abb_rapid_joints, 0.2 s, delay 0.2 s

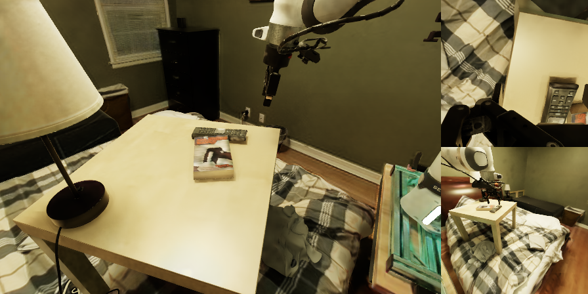R joints 13 -7 -1 -126 1 127 -16, 532 121 543, 14 8 -99, -46 89 1, 87. Camera 267 732 818, 49 -66 -57, -82 -57 -4
MoveAbsJ [13.0,-7.0,-0.5,-125.8,0.9,127.1,-16.5], vmax, fine, tool0;
g_MoveTo 87.0;

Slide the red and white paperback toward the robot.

MoveAbsJ [16.3,2.3,3.1,-112.7,-1.5,119.8,-12.8], vmax, fine, tool0;
